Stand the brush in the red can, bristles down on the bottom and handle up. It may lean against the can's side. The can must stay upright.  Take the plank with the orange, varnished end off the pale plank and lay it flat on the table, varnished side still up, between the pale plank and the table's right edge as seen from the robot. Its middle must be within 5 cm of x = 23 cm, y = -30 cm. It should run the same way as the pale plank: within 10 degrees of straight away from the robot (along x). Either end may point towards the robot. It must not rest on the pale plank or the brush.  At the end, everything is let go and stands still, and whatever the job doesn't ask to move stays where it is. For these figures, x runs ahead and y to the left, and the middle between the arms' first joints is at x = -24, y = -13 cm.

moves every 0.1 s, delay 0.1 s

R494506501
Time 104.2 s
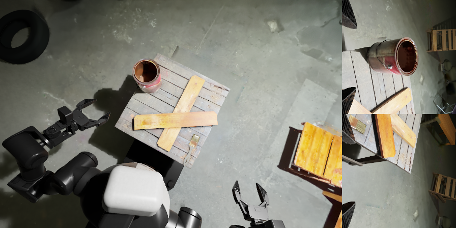C582 R592694198508559580599502488092e533704121 L416692291552557563576502435092e349687195

R487512501500502500500
R471525503500504500492
R459535504500504500492e428509497
R452541505500504501487e409500498
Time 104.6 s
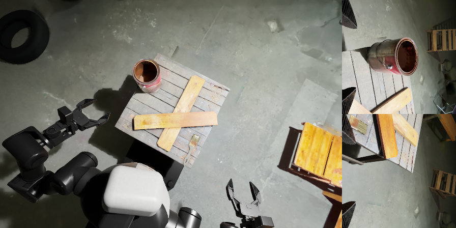C582 R585700199512558580599501484090e521706120 L416692291552557563576502435092e349687195

R451543503499506501491
R448543505500506502489
R442550500499509502492e453325405
R431557497500512506489e459344437
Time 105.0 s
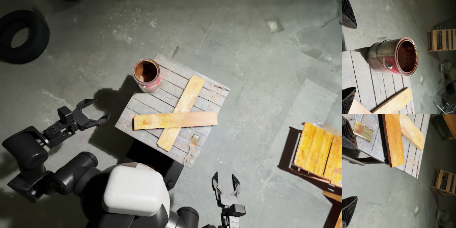C582 R571713203517558580598494483077e494691107 L416692291552557563576502435092e349687195

R425562494501515509491e469378467
R424563492500513510488e479425490
R429556497499509507492e488468500
R440546503500506505490
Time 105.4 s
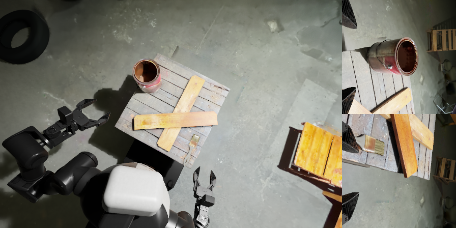C582 R549734203528558577595497468064e484655094 L416692291552557563576502435092e349687195

R449539505500504504493
R461532504500504503492e507509498
R470524504501504502495e515510495
R478517503
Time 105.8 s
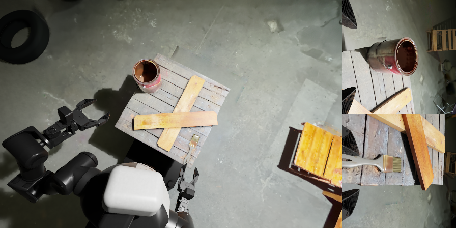C582 R532748204532559574592499461055e482655094 L416692291552557563576502435092e349687195

R485511503
R494504502e512504496
R497501501e513502496
R498500502
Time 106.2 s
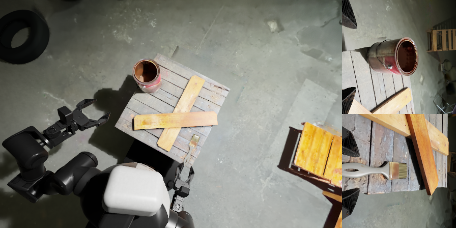C582 R527752204532559574592500461053e486657093 L416692291552557563576502435092e349687195

hold
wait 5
R500509503
R501518506500501500500
R501522508e518527501
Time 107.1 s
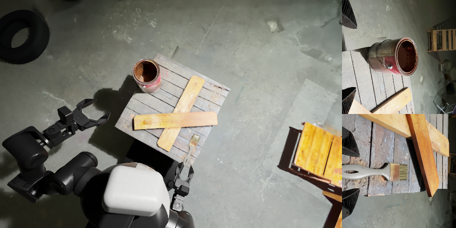C582 R527754205532559574592500461053e488660093 L416692291552557563576502435092e349687195

R502522509e525527500
R500517508
R501512506
R501508504e521511499
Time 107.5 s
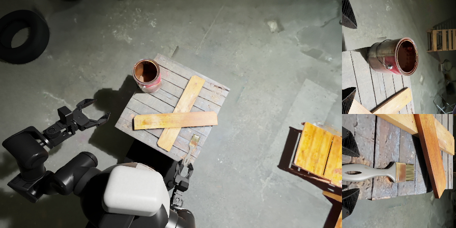C582 R527762208532559574592500460053e494668094 L416692291552557563576502435092e349687195

R500506502e526509497
R498503502500500500461
R499501501500500500461
R500500501500500500470
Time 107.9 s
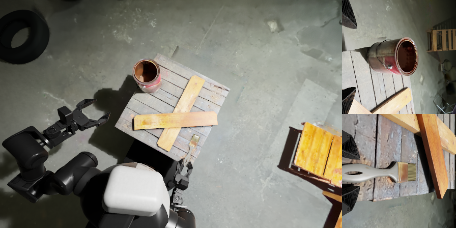C582 R527764209533559574591500460039e500671093 L416692291552557563576502435092e349687195

R500500500500500500482
R500500500500500500482
R500500500500500500482
R501491501505500498490
R502483503509500495490
R504481511509500496490e511503500
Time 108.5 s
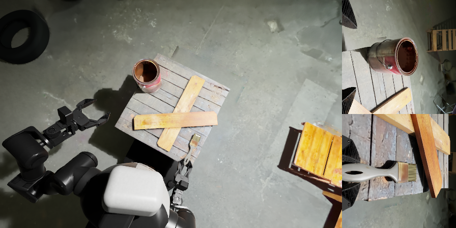C582 R528761210534554577591500460033e500671093 L416692291552557563576502435092e349687195

R508479521508500497490e515510502
R511480527506499497490
R511483526504500498490
R507490515
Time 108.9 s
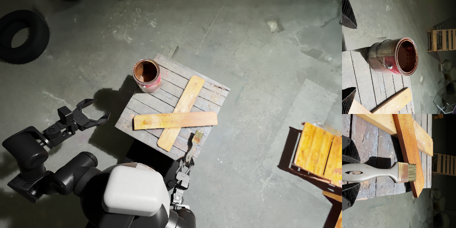C582 R531754217536545581592500460033e503674094 L416692291552557563576502435092e349687195

R503494506
hold
hold
R504492511499497496490
R507484521498494491490
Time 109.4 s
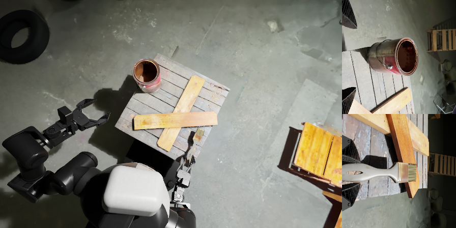C582 R532753220536545582592499460033e505677095 L416692291552557563576502435092e349687195

R513469539497490484490
R516462549495487480490
R517453556497485479490
R515453556497485479490
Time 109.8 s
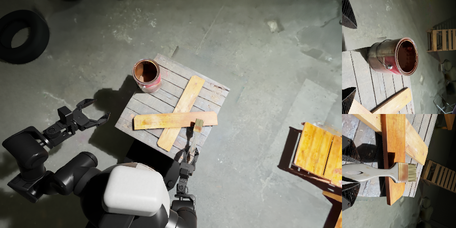C582 R537743235533544583594474476033e514685100 L416692291552557563576502435092e349687195

R514454556498485479490
R513453556498485479490
R510455554498485478490e558531561
R506455553498484477490e560519566
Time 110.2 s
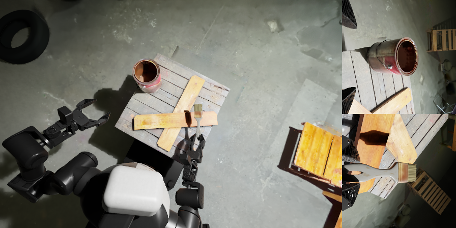C582 R543728255528542586584446499033e535700117 L416692291552557563576502435092e349687195

R500459548498484478490
R498460545499485477490
R494464541499485477490
R491466539499485477490
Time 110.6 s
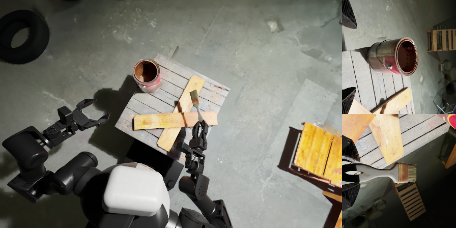C582 R544713274522538590561423518033e558701143 L416692291552557563576502435092e349687195

R487469535499485476490
R485470533500485476490
R481473529501486476490e516482533
R479475527501486476490e510486528
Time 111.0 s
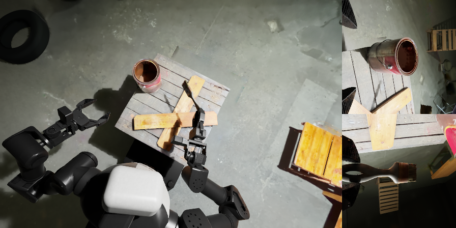C582 R538701287514533593527408529033e572691162 L416692291552557563576502435092e349687195

R474479524501486477490
R475477524502486477490
R473478523502486477490
R476476523502486476490
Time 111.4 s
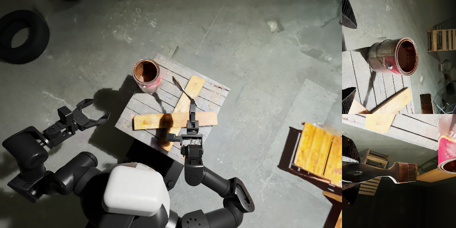C582 R527692297504529596488405529033e575685173 L416692291552557563576502435092e349687195

R475476523502486477490
R476474524503487477490
R474475523502486477490
R474475523502486477490
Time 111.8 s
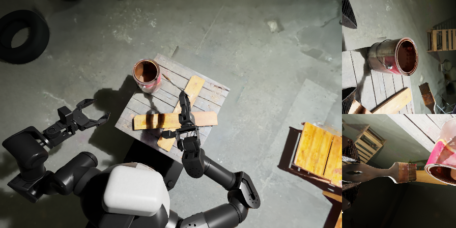C582 R515684306493528596452415521033e577677183 L416692291552557563576502435092e349687195

R474475523502486477490e498479528
R472478523501486477490e496479530
R471478524501486478490
R469478524501486478490
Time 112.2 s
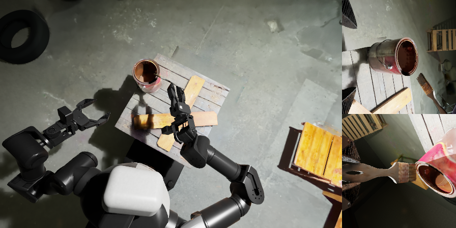C582 R502677314481532593423437506033e577667195 L416692291552557563576502435092e349687195

R466483522500486478490
R464486521498485478490
R462488521498485478490
R462487522498485478490e468462540
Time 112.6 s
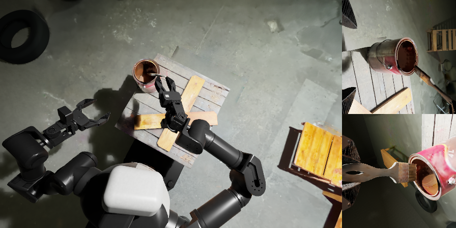C582 R487673322473542587407464488033e570653210 L416692291552557563576502435092e349687195

R464491519497487481490e465466535
R469489519498489484490
R480492514499492488490
R488495509500496493490
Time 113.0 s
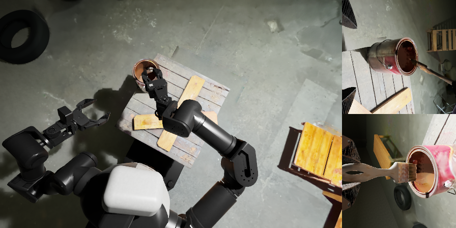C582 R473670329469553579405488471033e558640223 L416692291552557563576502435092e349687195

R496498504500499497490
R498499501
hold
hold
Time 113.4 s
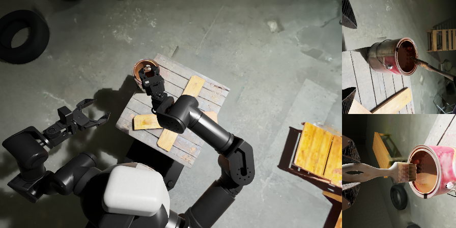C582 R471669330470554578405493469033e554636226 L416692291552557563576502435092e349687195

hold
R498513503499499499490
R497526506
R494547510498499497490
R492561512496498496490
R490567512496498496490
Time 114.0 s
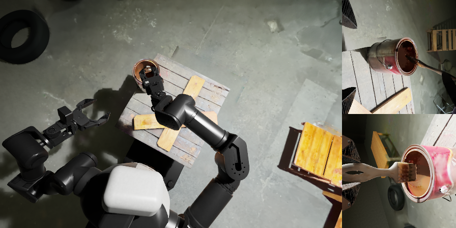C582 R469681334470556577406495467033e551640228 L416692291552557563576502435092e349687195

R492566513496499496490
R491564511496498496490
R493558511497498496490
R496544507498499498490
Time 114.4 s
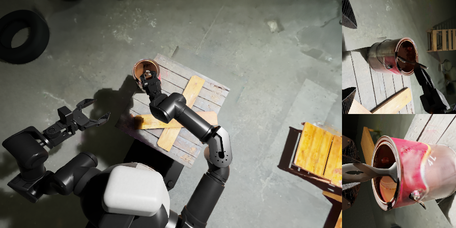C582 R466706339471561574407499464033e542649232 L416692291552557563576502435092e349687195

R498532504e490521502
R499519502e494516500
R498513500
R498504501500500500514
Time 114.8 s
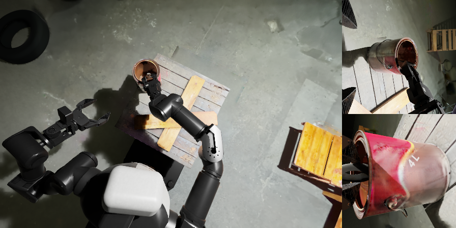C582 R465718341472563573407500464033e538656233 L416692291552557563576502435092e349687195

R499502500500500500514
R499501500500500500512
R500501500500500500505
hold
